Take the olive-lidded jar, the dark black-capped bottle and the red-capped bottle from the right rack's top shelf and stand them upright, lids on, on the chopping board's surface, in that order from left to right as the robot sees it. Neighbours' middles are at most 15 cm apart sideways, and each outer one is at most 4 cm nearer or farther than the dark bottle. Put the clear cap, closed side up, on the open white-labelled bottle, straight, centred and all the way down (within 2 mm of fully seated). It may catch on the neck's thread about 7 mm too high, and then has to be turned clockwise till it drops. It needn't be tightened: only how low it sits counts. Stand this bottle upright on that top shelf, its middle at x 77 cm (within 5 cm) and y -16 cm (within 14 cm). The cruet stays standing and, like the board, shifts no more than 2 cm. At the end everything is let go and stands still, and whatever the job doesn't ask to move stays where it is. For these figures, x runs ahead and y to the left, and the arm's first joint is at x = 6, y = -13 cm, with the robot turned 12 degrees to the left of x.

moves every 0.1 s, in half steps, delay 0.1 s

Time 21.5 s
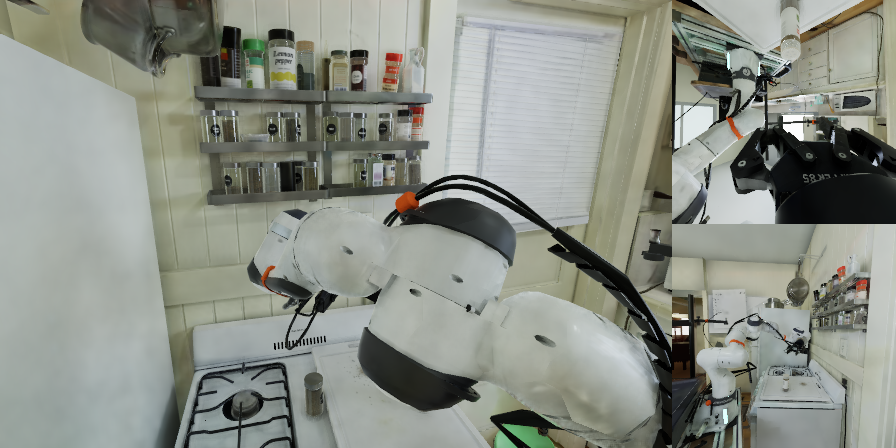C513 R541573413586544473532497595066e529534327

R512370519508452537500
R508374527507448530500e589414426
R505378534507444524500e583430431
R501382539509442516500
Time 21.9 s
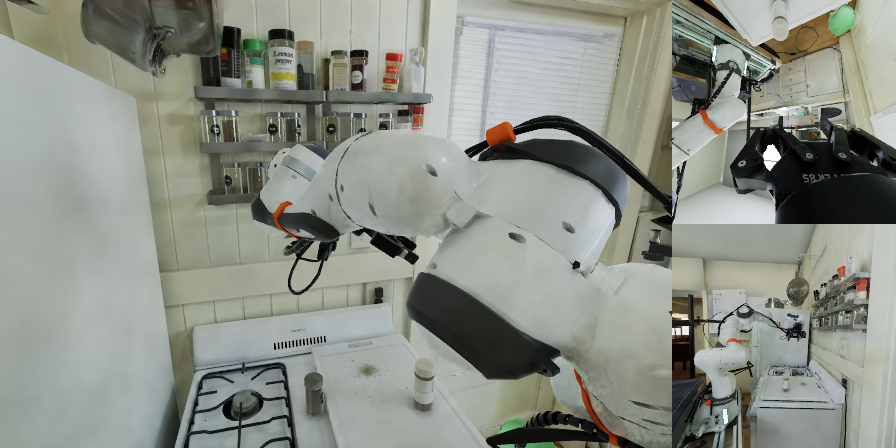C513 R543550416580559494511494599066e541520317

R498386543510440509500
R498392545512440503500
R496394546512438501500
R495398548511438496500
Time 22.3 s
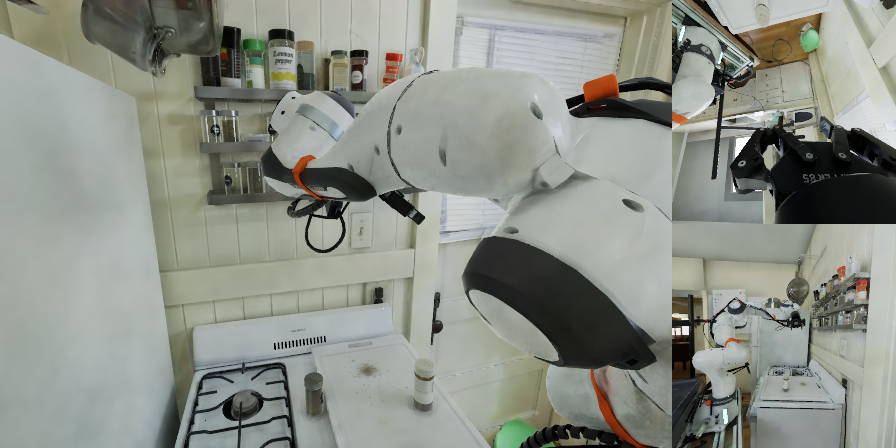C513 R543531422575563520485486598066e551514310

R495402548512440492500
R493406550513440489500
R493408550513440487500
R491410547514440485500
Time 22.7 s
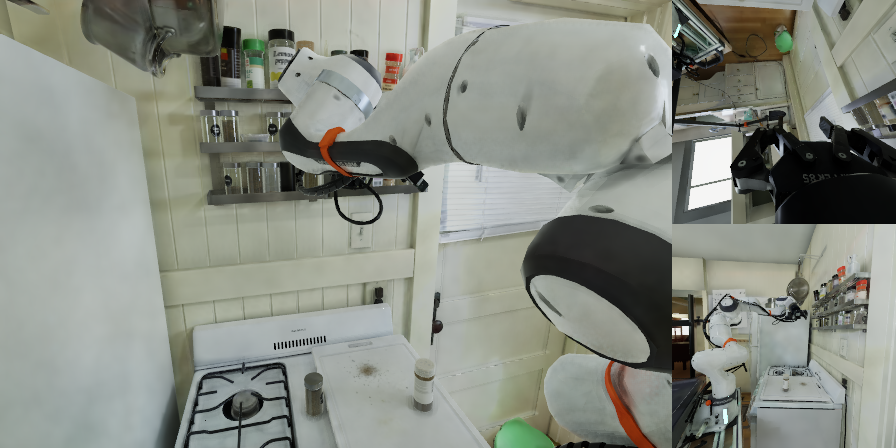C513 R543516430568559544459480589066e559511303

R492410545516442483500
R492412543517442481500
R493412541517444479500
R493412539519444478500
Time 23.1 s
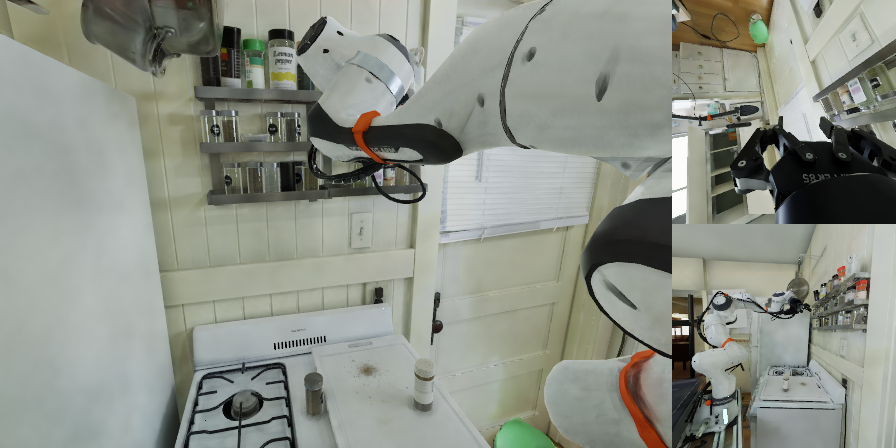C513 R543503439556552565436476573066e566509299

R492410537520444476500
R492410533522444474500
R493410529522444474500
R492410525522446476500
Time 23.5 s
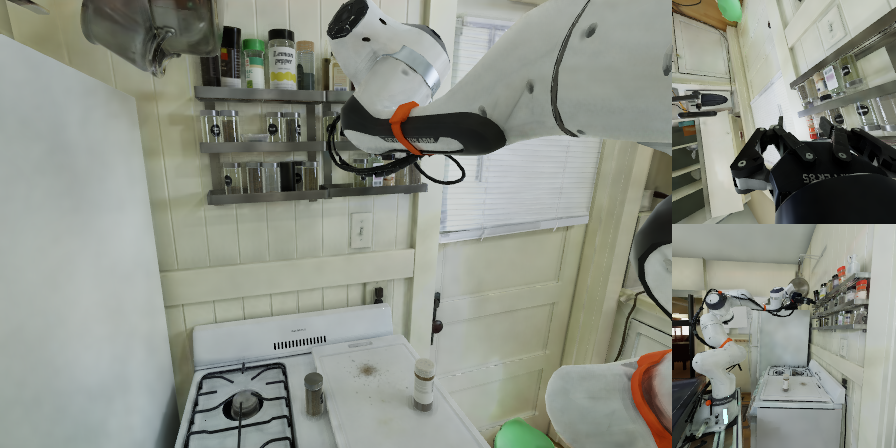C513 R543490448540541582418476552066e573507296

R492408525522446476500
R490408524522446476500
R486408526522444476500
R483406531522444476500
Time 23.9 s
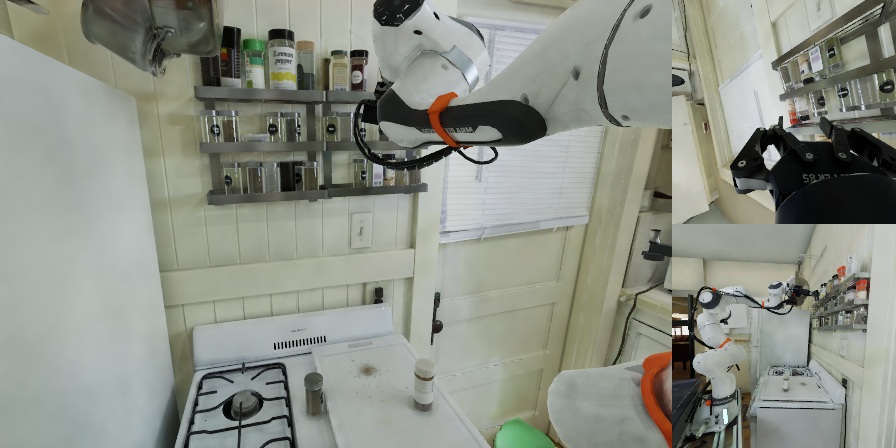C513 R544477454521530593406480528066e580505296

R480404534521444478500
R478388544521446478500
R476372550519448480500
R471354555516460485500
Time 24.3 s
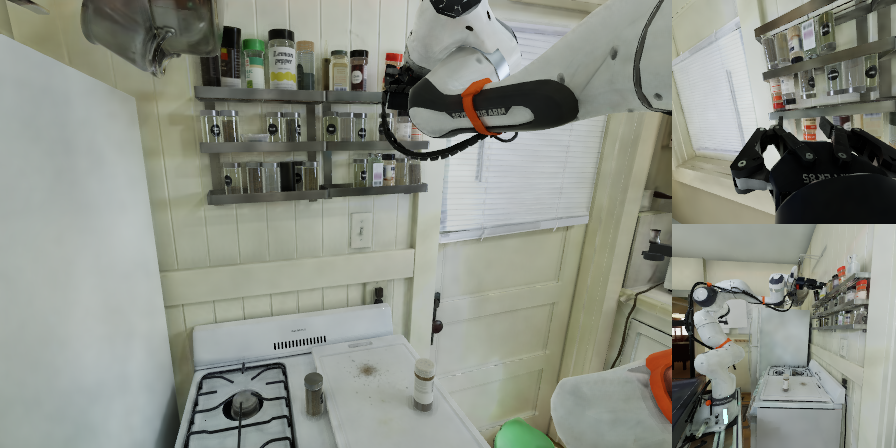C513 R545464462501520598401488503066e587502303

R466342558510470490500
R464354549510480494500
R466372540507486495500
R471410520505490495500
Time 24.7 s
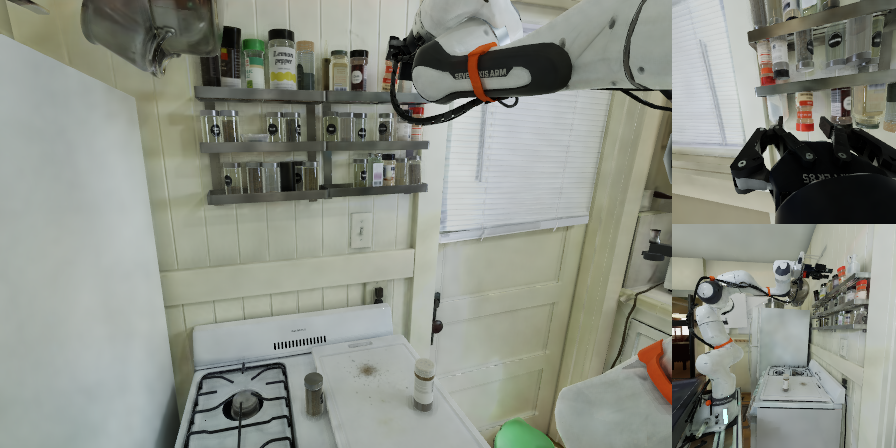C513 R543447471492517598401490494066e592498316

R476438505503490497500
R477458491503492497500
R480466481503492497500
R483470476503494497500
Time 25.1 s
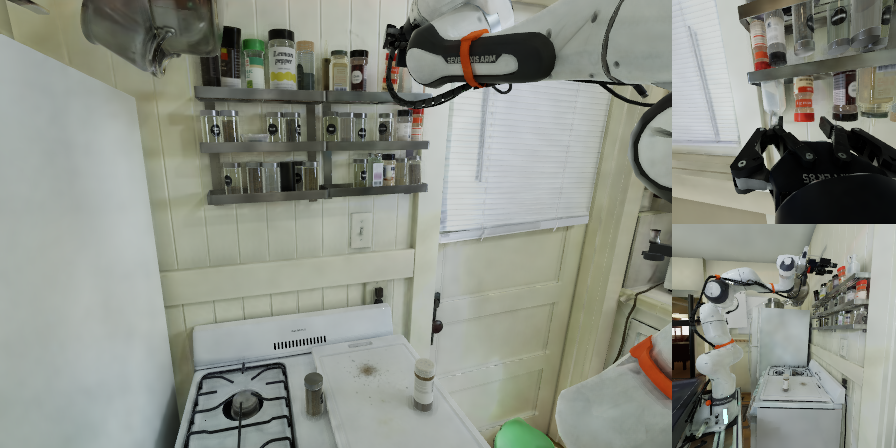C513 R542443475491517598401490492066e591497323

R485472474503494497500
R489478477503496497500
R495488485
R500496490
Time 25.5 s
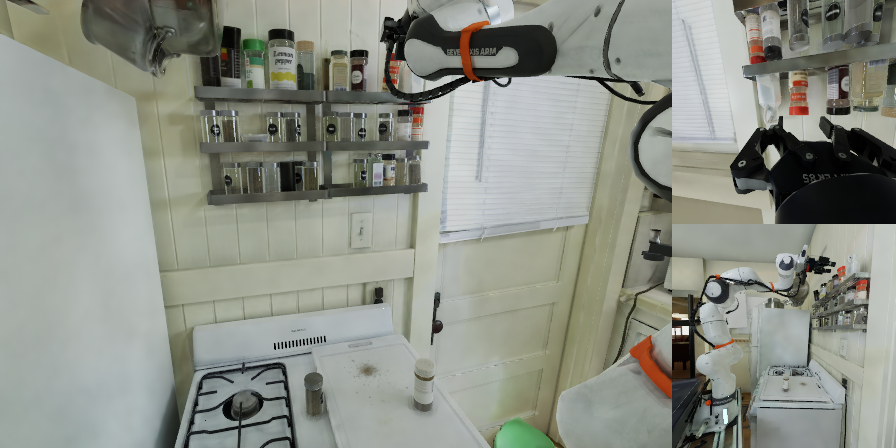C513 R540439472489516598401492490066e591497323

R503502495
R503504497
R503504497
R503504497
R502504498
R502504498
R502504498
R502504498
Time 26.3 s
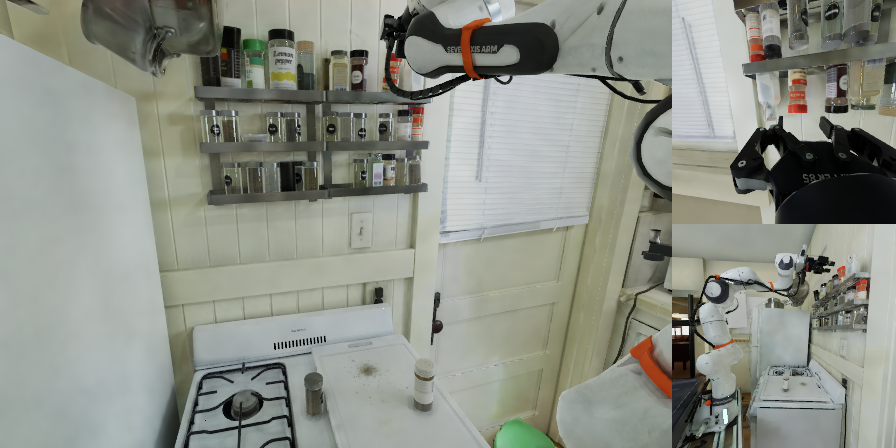C513 R540439472489516598401493490066e591497322

hold
hold
hold
hold
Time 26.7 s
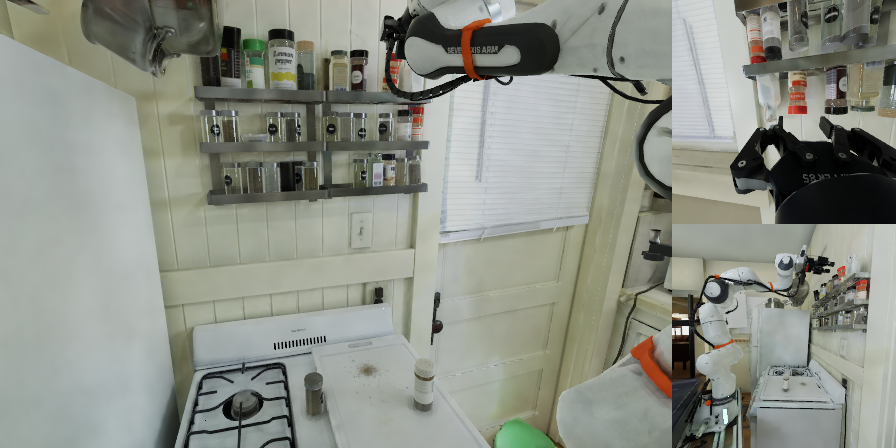C513 R540440471489516598401493490066e591497322

hold
hold
hold
hold
hold
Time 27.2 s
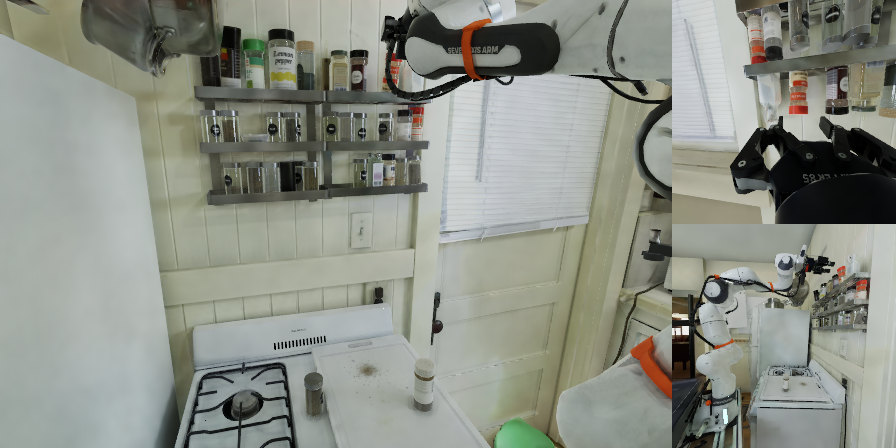C513 R540440471489516598401493490066e591497323

hold
R495502523500498500500
R489508547
R484510570500496498500
R480508588502494498500
R477502591504494499500
R478494589505494497500
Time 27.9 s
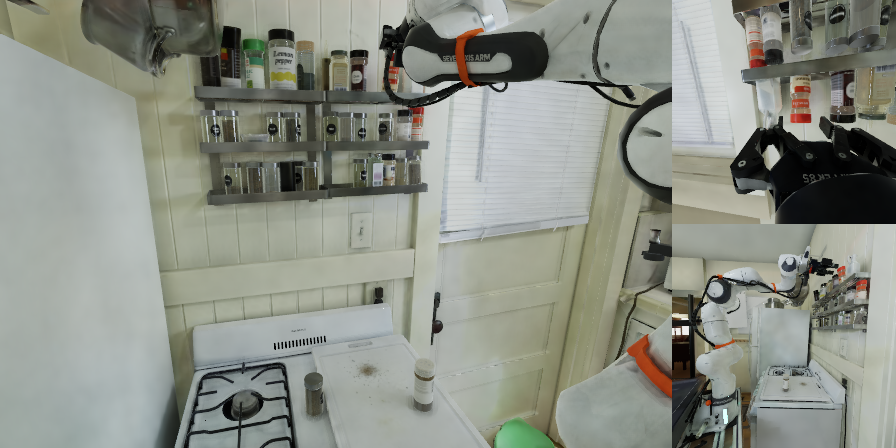C513 R540444480488518598401492489066e591497328

R482488570505496495500
R484482554505498495500
R488480536505498495500
R488482524505498495500
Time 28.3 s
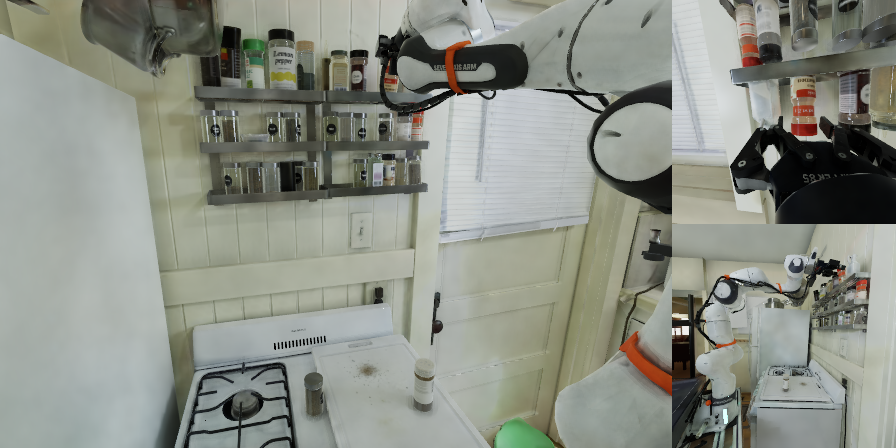C513 R538444487487518598401492488066e590497335

R492484517505500495500
R493486513505500495500
R493488511505500495500
R495490511505500495500
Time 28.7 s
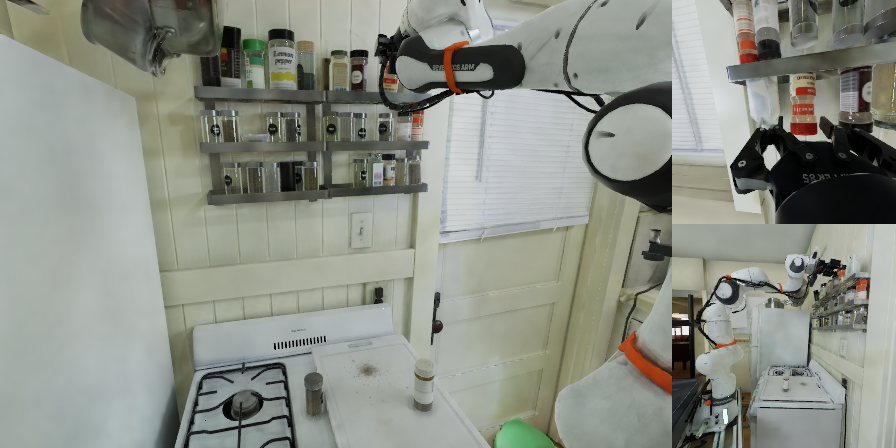C513 R538444487487517598401492488066e590497336

R496492509
R496494509
R496494509502500498460
R496494509502500498460
